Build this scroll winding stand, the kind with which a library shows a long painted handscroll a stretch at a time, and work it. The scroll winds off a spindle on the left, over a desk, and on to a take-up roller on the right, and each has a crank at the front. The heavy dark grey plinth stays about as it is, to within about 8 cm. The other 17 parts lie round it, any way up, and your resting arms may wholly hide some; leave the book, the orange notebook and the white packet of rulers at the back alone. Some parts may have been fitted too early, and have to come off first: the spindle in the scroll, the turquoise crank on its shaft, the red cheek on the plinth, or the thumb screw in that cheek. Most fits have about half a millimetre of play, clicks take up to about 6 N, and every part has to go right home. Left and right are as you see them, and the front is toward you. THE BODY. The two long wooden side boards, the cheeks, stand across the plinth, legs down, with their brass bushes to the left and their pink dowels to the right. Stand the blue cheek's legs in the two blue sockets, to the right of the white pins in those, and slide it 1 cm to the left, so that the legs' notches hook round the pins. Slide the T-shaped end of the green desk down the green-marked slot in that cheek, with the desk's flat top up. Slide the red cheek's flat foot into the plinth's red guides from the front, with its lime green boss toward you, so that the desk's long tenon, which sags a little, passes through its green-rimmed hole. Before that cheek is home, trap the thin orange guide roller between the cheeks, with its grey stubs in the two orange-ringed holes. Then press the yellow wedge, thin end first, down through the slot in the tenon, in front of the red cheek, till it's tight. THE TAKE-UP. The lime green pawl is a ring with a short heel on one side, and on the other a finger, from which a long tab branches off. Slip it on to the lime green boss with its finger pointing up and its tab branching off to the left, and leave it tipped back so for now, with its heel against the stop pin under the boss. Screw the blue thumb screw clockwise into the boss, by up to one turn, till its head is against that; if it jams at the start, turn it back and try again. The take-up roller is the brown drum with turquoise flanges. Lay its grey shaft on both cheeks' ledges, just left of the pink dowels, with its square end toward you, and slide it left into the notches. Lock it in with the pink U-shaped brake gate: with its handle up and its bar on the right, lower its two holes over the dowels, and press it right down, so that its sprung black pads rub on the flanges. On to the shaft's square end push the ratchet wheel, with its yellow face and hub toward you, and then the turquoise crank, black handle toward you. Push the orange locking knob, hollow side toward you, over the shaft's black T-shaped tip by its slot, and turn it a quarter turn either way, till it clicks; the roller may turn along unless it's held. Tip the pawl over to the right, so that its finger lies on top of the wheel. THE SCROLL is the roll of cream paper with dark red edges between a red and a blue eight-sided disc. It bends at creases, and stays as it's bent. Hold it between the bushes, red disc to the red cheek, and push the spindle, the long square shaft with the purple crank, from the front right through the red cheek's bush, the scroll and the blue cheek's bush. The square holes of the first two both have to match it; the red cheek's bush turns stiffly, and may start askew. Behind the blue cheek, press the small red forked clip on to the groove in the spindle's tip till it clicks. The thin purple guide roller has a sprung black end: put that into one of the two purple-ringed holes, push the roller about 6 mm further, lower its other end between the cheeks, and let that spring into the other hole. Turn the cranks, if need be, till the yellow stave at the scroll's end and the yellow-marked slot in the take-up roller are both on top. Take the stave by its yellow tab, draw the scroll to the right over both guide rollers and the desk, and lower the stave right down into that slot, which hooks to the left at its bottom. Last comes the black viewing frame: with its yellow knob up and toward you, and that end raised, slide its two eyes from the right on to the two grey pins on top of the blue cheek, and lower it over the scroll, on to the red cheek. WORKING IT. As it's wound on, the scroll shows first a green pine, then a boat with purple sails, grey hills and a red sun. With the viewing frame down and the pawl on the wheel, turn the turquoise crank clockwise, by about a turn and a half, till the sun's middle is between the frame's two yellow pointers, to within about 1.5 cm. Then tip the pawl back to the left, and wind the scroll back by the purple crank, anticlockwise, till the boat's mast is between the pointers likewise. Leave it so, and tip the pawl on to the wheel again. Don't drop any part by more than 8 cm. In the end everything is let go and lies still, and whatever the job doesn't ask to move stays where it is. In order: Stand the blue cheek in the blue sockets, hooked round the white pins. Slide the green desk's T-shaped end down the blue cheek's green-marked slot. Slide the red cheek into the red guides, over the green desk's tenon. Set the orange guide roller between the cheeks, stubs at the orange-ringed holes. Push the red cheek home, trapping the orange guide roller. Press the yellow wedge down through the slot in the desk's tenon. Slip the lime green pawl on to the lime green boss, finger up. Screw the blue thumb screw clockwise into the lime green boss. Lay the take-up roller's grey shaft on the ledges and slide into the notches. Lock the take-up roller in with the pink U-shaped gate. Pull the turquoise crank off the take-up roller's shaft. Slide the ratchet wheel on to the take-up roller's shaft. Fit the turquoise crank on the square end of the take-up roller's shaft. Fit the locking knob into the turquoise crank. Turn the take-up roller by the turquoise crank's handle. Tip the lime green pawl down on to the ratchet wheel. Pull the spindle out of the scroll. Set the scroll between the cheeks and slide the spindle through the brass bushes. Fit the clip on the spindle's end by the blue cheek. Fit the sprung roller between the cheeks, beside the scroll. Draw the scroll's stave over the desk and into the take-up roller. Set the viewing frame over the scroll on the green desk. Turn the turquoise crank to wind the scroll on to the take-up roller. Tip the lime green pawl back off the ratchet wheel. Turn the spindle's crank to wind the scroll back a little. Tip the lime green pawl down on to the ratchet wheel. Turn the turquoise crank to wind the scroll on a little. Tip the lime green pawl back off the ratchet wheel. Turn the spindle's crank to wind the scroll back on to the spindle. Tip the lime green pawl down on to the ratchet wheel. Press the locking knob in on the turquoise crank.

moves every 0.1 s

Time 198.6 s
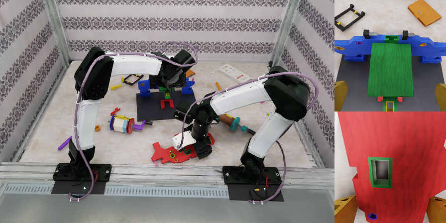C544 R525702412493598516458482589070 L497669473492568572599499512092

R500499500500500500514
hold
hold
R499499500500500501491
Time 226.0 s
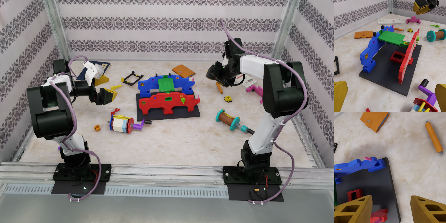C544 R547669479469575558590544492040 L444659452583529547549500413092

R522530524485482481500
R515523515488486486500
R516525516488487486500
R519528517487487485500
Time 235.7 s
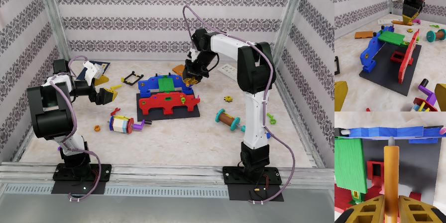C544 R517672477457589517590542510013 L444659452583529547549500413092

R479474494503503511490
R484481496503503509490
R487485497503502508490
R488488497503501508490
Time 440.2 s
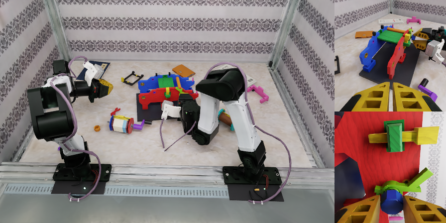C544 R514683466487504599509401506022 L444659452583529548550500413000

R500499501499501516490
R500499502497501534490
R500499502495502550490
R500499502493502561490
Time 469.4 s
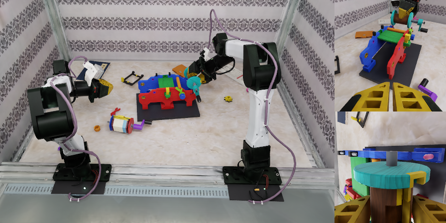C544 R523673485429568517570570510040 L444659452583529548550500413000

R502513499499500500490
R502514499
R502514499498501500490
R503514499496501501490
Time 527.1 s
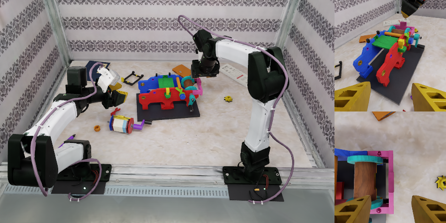C544 R534668482493586551599501512042 L458657443573531561560514421041

L508497519508474502500
L508495519510474502500
L507494519511474501500
L507494519512474501500
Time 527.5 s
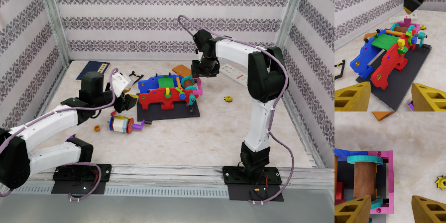C544 R534668482493586551599501512042 L467659443564532570566522429041

L508492520513473500500
L512493520513472500500
L515494520514471499500
L518492520516470498500
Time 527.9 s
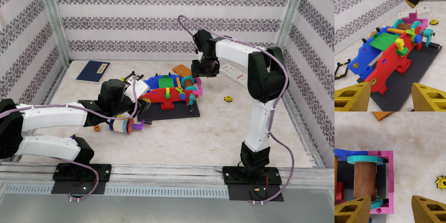C544 R534668482493586551599501512042 L477665444551534579572533439041

L520489520517470496500
L510481518515474492500
L514472518517475489500
L522468517518475487500
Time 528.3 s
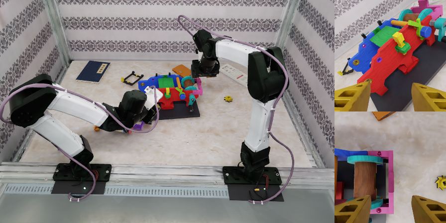C544 R534668482493586551599501512042 L484671446535530589577545455041

L522474514515480489500
L523481511514480490500
L523482511514479490500
L525486510513480492500
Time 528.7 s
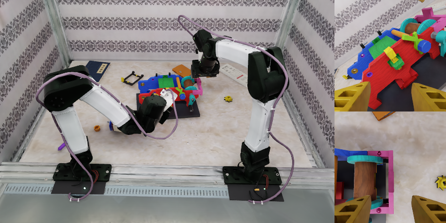C544 R534668482493586551599501512042 L495672448523521595581550469041

L527491507512481493500
L525493508512480494500
L528497507512480495500
L529502506511481497500
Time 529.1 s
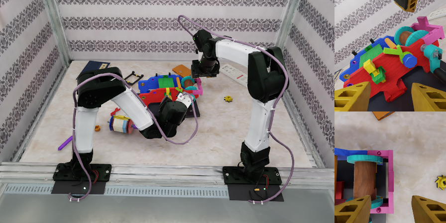C544 R534668482493586551599501512042 L507675451511513598584552483041

L527505506511481498500
L526506505510482498500
L517503503508485498500
L512504501506487498500
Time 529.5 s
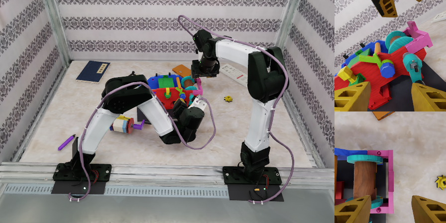C544 R534668482493586551599501512042 L517679453501506600584554496041

L508503501505488498500
L510506502505490498500
L508509500504491500500
L505508499503492500500
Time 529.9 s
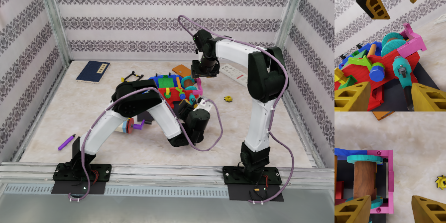C544 R534668482493586551599501512042 L522682455495503600584554502041

L504505499503493499500
L503503498503493498500
L503505498502493498500
L503506498502494499500
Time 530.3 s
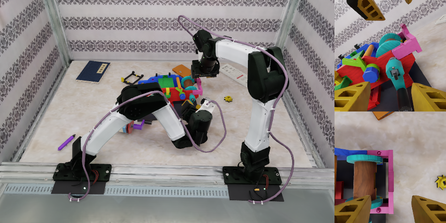C544 R534668482493586551599501512042 L524683456493501600584554506041

L503506498502494499500
L501507497501494499500
L498506496501495499500
L496503496501495499500
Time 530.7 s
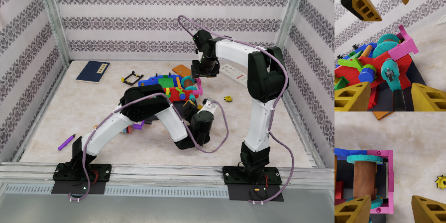C544 R534668482493586551599501512042 L525683456492500600584554507041

L497503496500496499500
L497504496500496499500
L497505496500496499500
L497504496500497499500
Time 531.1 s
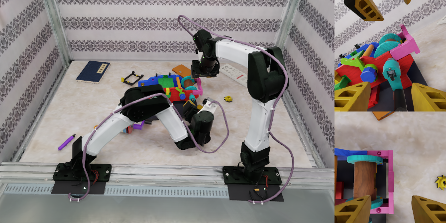C544 R534668482493586551599501512042 L525683455490500599584554509041

L498505497
L498504499
L499503500
hold
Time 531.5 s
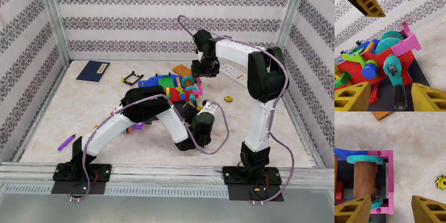C544 R534668482493586551599501512042 L525684455488500599584553510041

hold
hold
L500500504501500495500
L500500507502500489500
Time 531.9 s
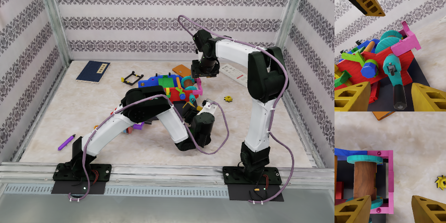C544 R534668482493586551599501512042 L525685455488500599585552510041

L500500509502500484500
L501497510503500479500
L500495513503500477500
L500496515503500477500
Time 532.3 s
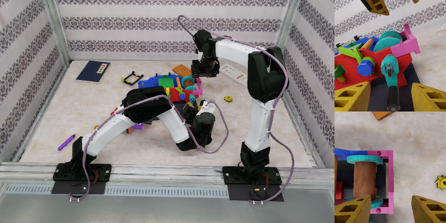C544 R534668482493586551599501512042 L525685456487500599592537512041

L498498517502500483500
L498499517502501490500
L499500516501502495500
L500500515501502497500
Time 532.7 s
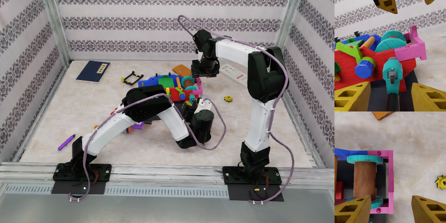C544 R534668482493586551599501512042 L524685459485500599595529514041

L501497512501502497500
L502496512501502497500
L501496513501502497500
L501497513501502497500
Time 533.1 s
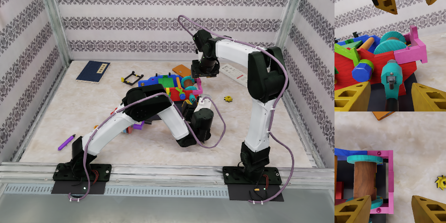C544 R534668482493586551599501512042 L524685461485500599595528514041

L500498514501502498500
L500498514501502498500
L501498512501502498500
L501497510501502498500
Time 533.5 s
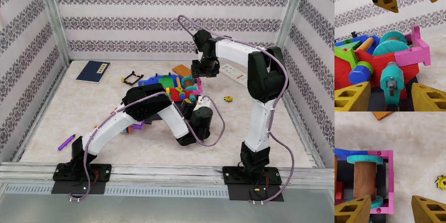C544 R534668482493586551599501512042 L524685463485500599595528515041

L502496508501502498500
L501496507501503498500
L501496507501502498500
L501497506501502498500
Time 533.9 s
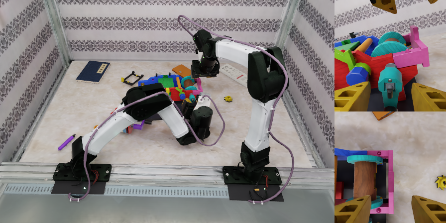C544 R534668482493586551599501512042 L524685464486499599595527514041

L500497505
L500497503
L501498501
L500499500
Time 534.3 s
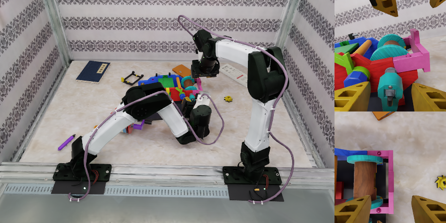C544 R534668482493586551599501512042 L524684465487499599596525513041

hold
hold
hold
L499501500499500501460
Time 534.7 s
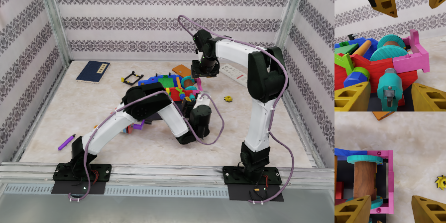C544 R534668482493586551599501512042 L524684465487499599596525513032

L499501500499500501460
L500501500499500501477
L500501500499500501477
L500501500499500501477
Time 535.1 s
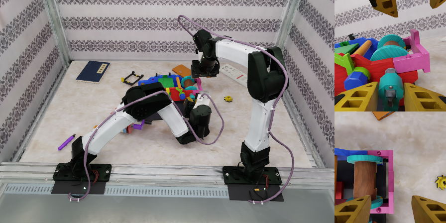C544 R534668482493586551599501512042 L524684465487499599596524513023

hold
hold
hold
hold
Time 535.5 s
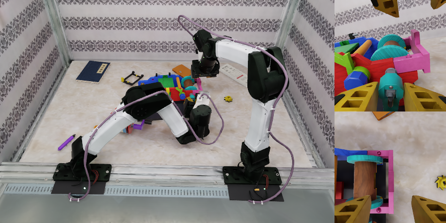C544 R534668482493586551599501512042 L524684465487499599596523513023

L500500500497500522490
L500500500495500541490
L500500500493500558490
L500500500492500568490
